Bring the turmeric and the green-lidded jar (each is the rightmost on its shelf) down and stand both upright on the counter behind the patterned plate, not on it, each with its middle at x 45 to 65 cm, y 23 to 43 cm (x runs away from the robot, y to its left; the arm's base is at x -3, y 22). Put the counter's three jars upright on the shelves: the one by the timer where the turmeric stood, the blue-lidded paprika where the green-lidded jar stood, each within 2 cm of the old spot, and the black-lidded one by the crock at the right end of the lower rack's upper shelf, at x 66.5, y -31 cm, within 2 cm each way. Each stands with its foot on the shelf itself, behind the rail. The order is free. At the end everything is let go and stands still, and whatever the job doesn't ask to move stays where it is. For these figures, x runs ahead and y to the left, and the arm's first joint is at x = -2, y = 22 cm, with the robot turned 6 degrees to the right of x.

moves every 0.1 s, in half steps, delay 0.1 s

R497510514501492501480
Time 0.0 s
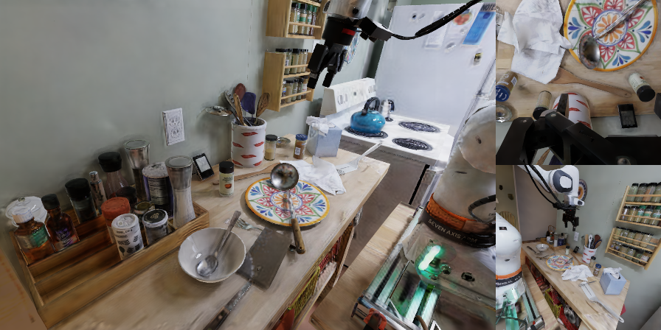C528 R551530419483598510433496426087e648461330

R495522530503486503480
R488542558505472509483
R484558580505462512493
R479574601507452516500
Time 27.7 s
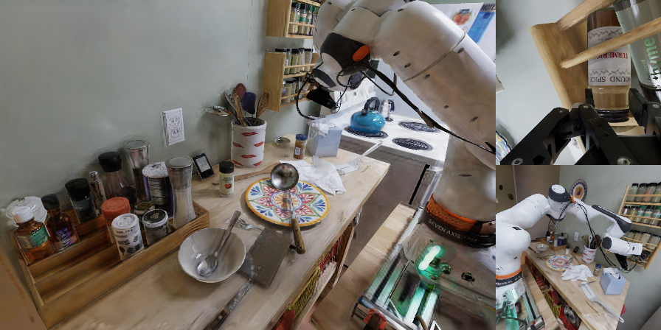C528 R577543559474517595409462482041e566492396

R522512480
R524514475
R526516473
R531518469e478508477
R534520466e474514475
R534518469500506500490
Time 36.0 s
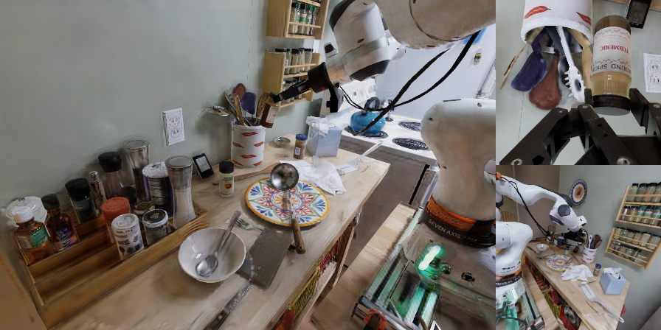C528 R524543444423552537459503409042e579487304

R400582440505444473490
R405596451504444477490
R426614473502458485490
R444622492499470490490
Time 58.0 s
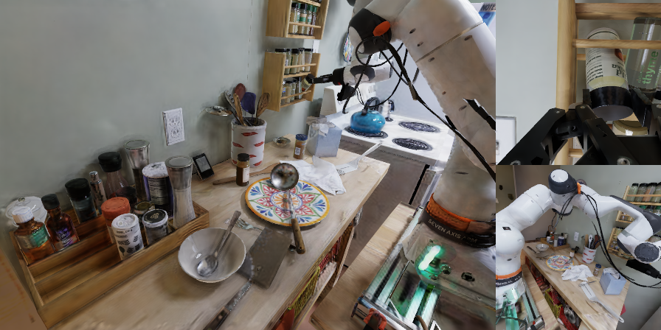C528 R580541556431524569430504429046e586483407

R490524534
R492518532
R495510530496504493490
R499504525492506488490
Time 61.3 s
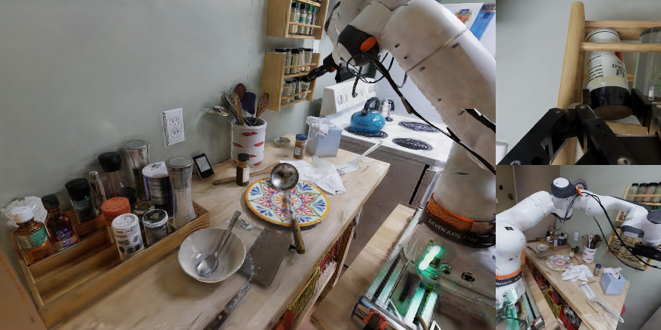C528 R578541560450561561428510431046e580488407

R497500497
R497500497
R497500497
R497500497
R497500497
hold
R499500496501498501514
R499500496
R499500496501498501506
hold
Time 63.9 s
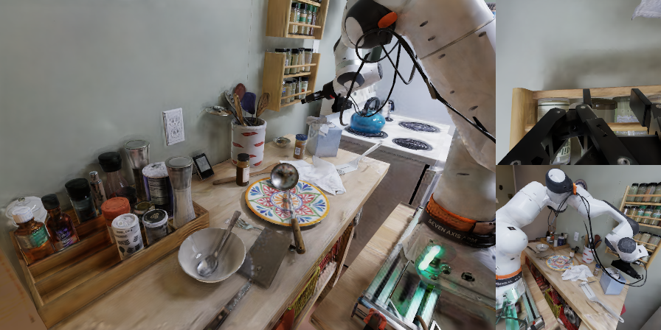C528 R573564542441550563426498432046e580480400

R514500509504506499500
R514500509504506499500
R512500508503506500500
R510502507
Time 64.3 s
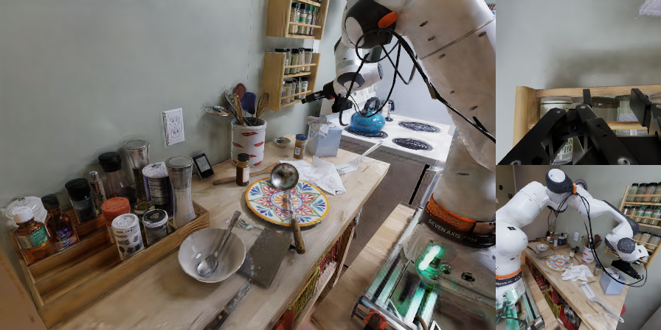C528 R574563542441549565425499433046e580480400

R505502506
R503502503
R503504503
R500504503
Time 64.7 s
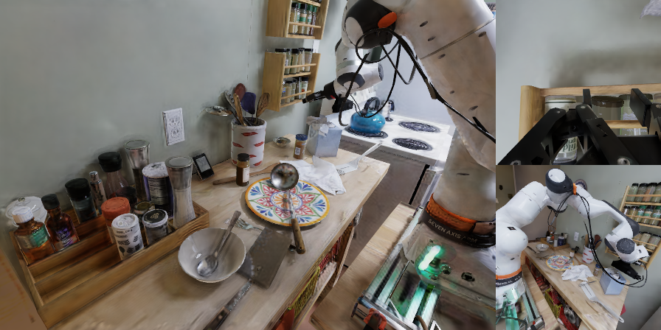C528 R575563543442548566424499435046e580480400

R499504501
hold
hold
hold
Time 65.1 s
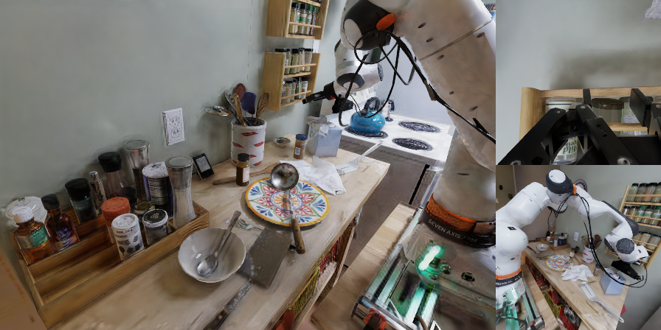C528 R575564543443549566424500435046e579480400

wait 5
R494498505
R490498510
R487498512
R490500512
R488502514
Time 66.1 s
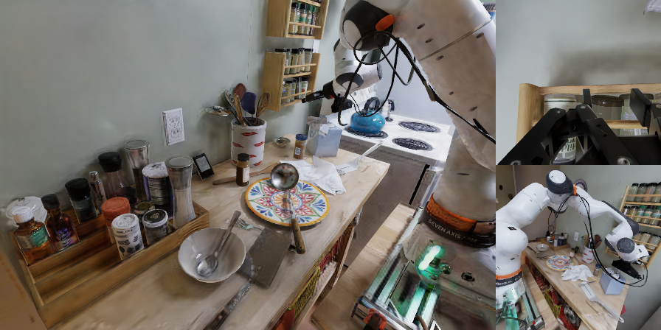C528 R574563544442548566425500434046e579481400

R488504514
R488504517
R488504517
R489504518
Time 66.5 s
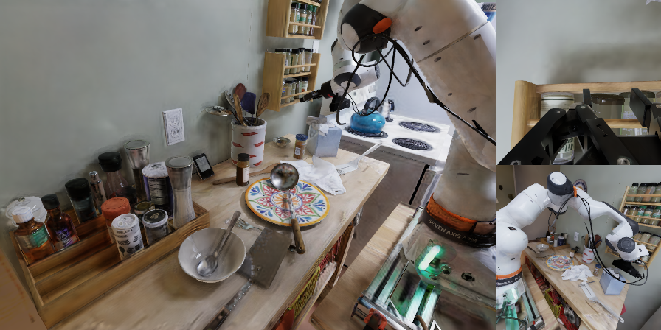C528 R572562545442548566425500434046e578482401

R492504521
R495506521
R498506524
R502506526
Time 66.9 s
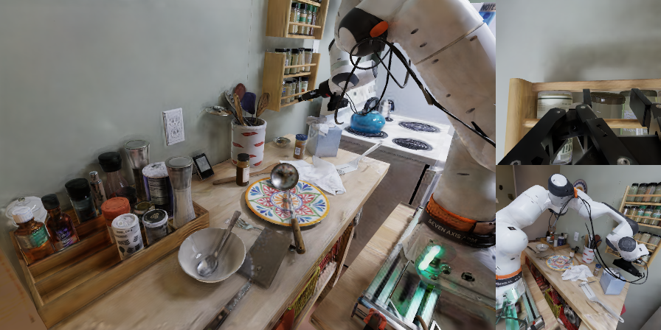C528 R570562547442548566425500434046e577484401

R503506527
R505506526
R505506526
R503506524
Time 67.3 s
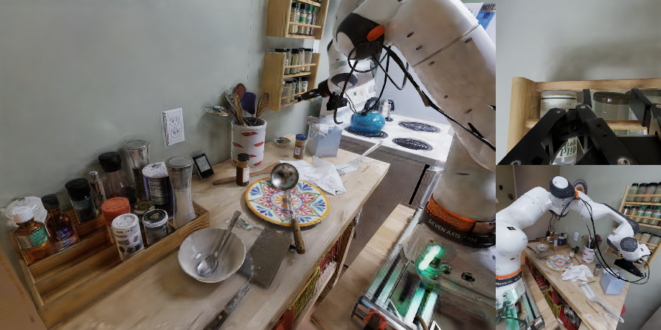C528 R570562549442548566425501434046e577485403

R503506524
R503506524
R504504519
R504504516
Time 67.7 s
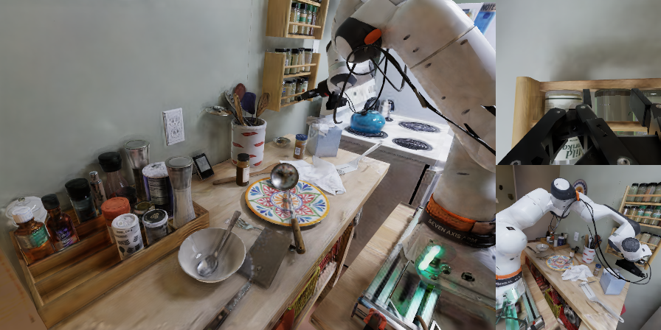C528 R570562551443549566425501434046e577487404

R504504510
R503504509
R501504507
R501504507
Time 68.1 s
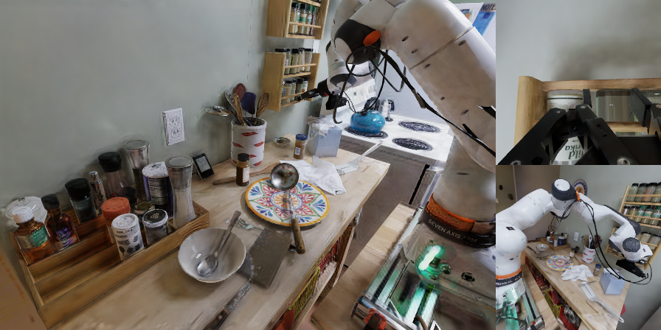C528 R570562552443549566425501434046e577487405

R503504506
R503504503
hold
hold
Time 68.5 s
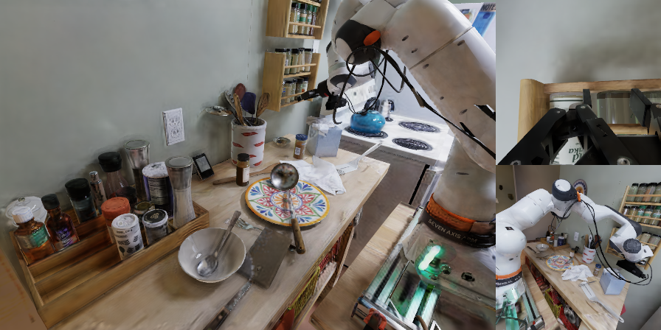C528 R571563553442548566424499435046e578488406

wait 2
R509500486
R518500475
R536496453
R552492432
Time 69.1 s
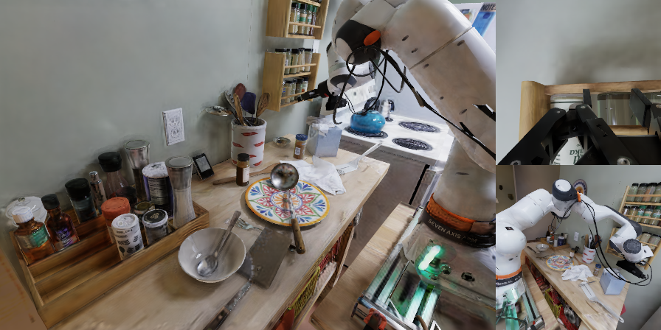C528 R571564553443548566424499435046e578487406

R561460419
R560428406504498502500
R536380428508498506500
R515348448511500509500
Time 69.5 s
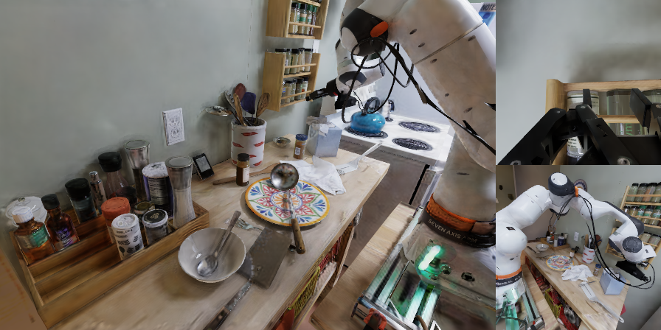C528 R581559548446549568422500437046e580482402

R498330469512502510500e572404425
R492326483511504512500e573416432
R489326491509506513500
R492324497509506513500
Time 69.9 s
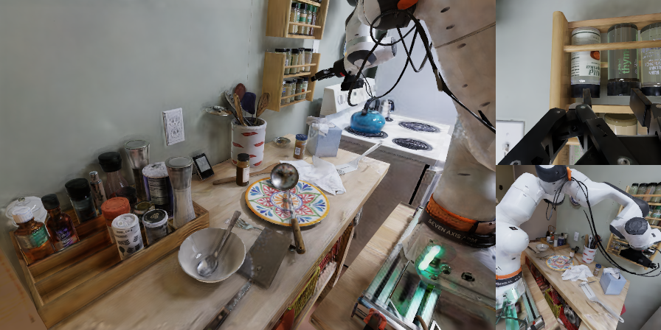C528 R582531547446541573420502440046e588470393

R494326503511506512500
R494330505510508510500
R493336507508508509500
R493340510508508509500e536476477
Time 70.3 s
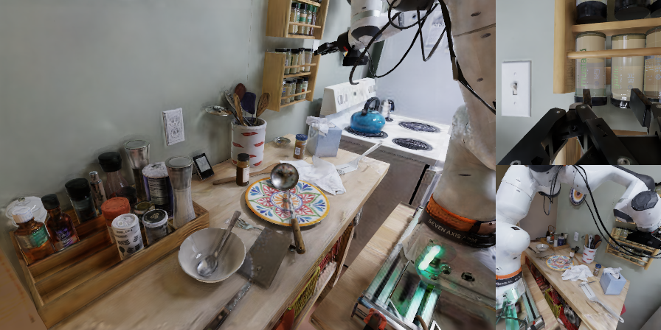C528 R581507550447534578418501443046e594465388

R493354510508506509500e530482483
R494364508507506507500
R494388505504504507500
R496406507503504506500
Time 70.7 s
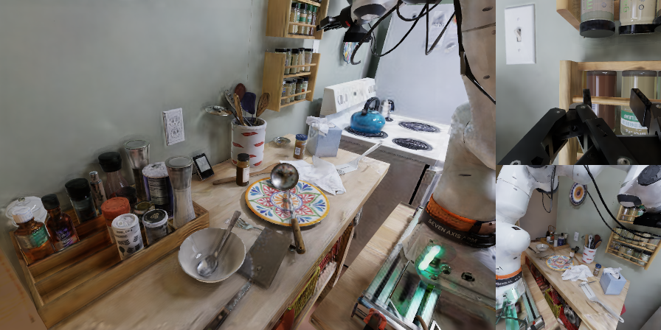C528 R581483552449527582415501447046e597463386

R497430506501502504500
R501446504501502501500
R503472503
R504492502
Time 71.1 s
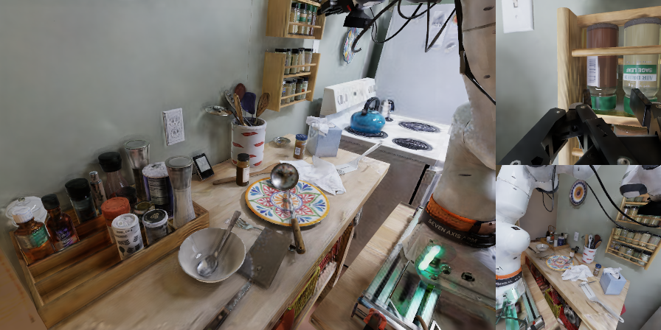C528 R580470554449523583415500448046e598462386

R503506500
R503512500
R503514500
R503512500
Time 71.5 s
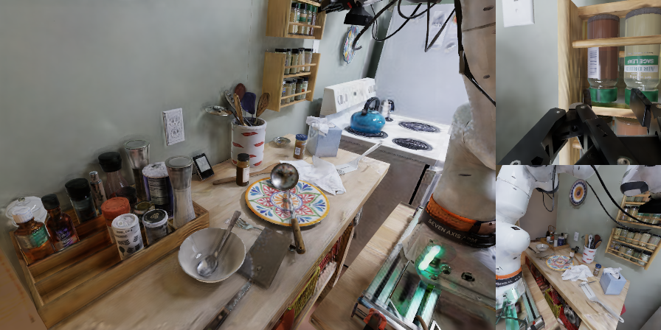C528 R580469554450523583414500448046e598462386

R503510500
R501508499
R499506499
R497504497
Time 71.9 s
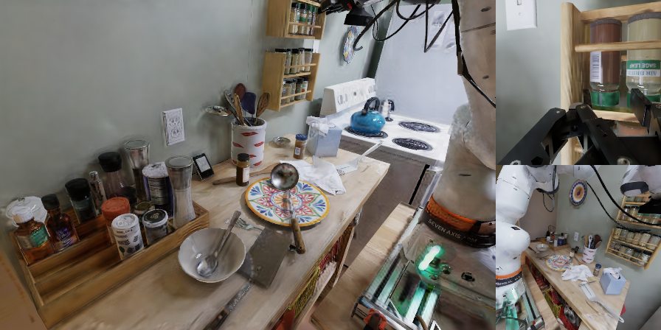C528 R580470554450525583414500449046e597463387

R497502497
R497500497
R497500497
R497500497
R497500497
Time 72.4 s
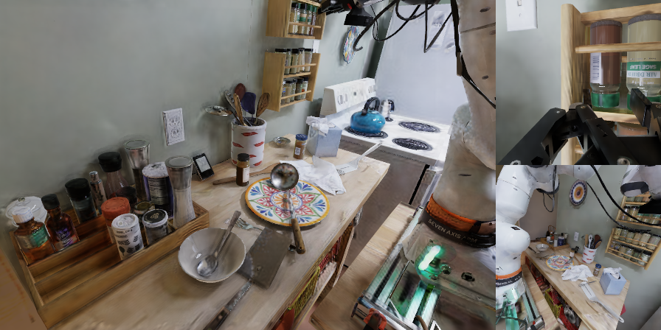C528 R580470554450525583414500449046e597463387

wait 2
R494500505
R491500511
R487500518
R489498521
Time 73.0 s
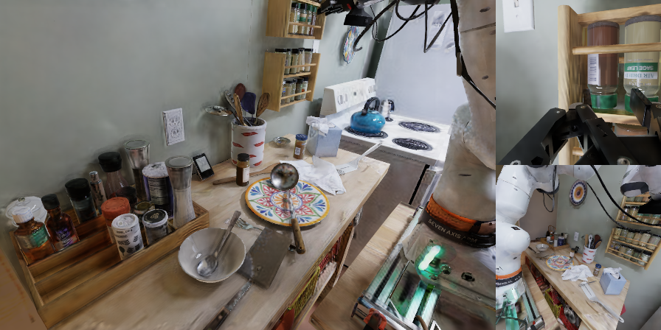C528 R579471554449525582415500448046e597463387

R489496527
R489494532
R487492536
R484492539
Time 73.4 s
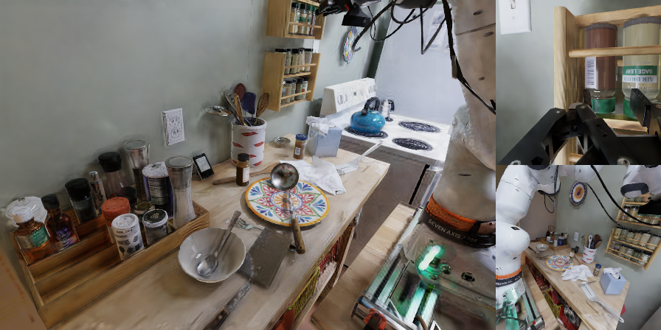C528 R578471555449526582415500448046e595464388

R488492534504502504500
R486492535504502504500
R486492535504502504500
R485490536504502504500
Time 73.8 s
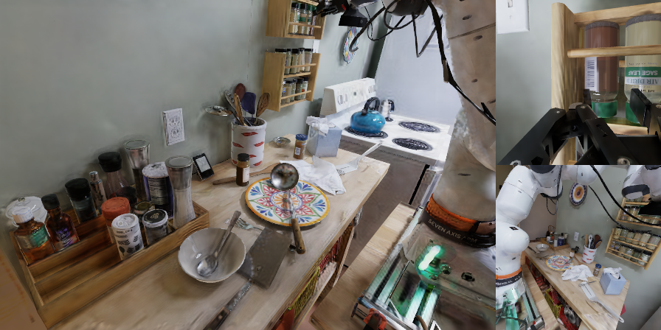C528 R576472558450527582415500448046e593466391

R488490534504502504500
R486492532
R485492533
R482492533
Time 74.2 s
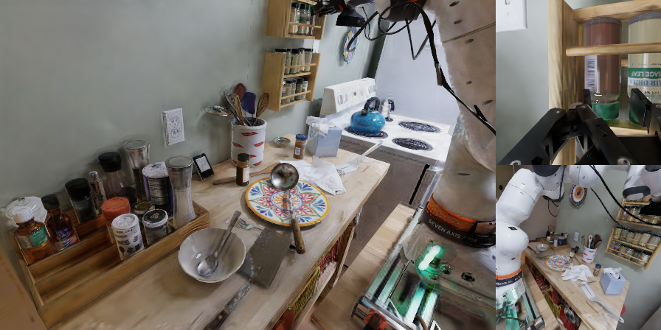C528 R574471560450527583414500448046e591469394

R482492533
R482494533
R479494533
R482494528
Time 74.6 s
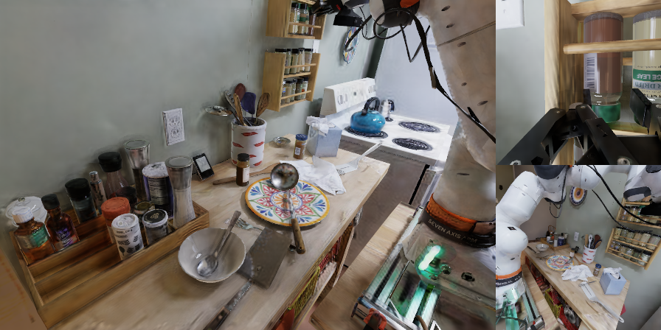C528 R572471562451527583414500449046e590470396

R486494524
R491494519
R494494517504498504500
R494494517504498504500
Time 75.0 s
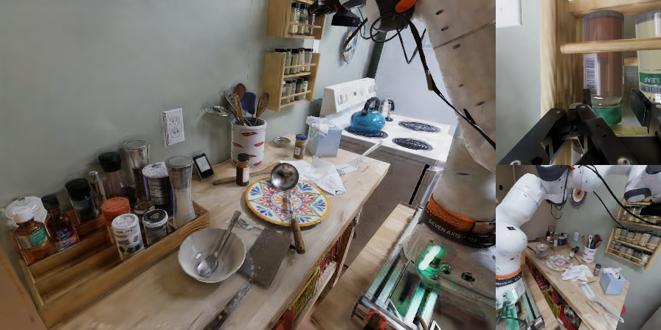C528 R571471564451527583414500449046e589472397

R495496513
R497498508
R498498504
R500500500500500500500
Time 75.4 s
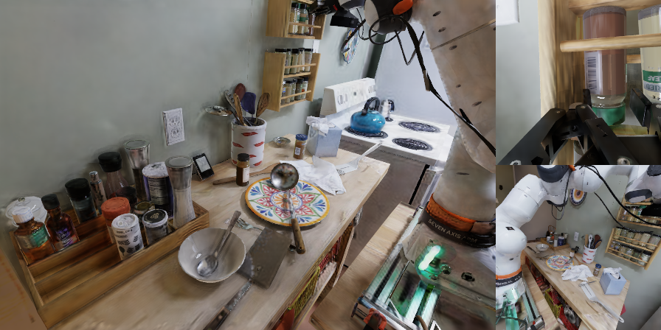C528 R571471565450525583414499449046e589473398

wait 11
R501500501500504500500
R504500502501506499500
R504500502503510500500
R504500504503514500500
R504500507503516500500
R503500509503518500500
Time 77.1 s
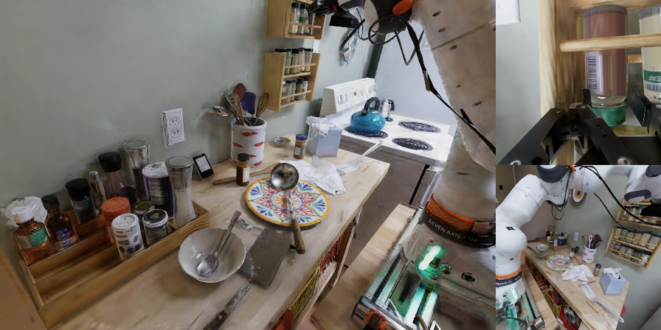C528 R571471566452524584413499450046e589473398

R503500506503514500500
R503500503503510500500
R501502501501506499500
hold
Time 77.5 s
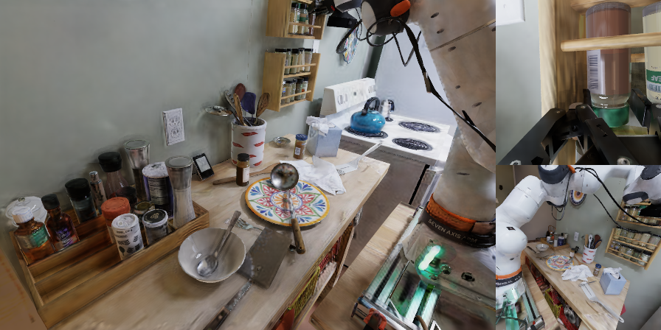C528 R571471566455523586411499454046e588474398

hold
R501502501501506499460
R501502501501506499460
R501502501501506499460
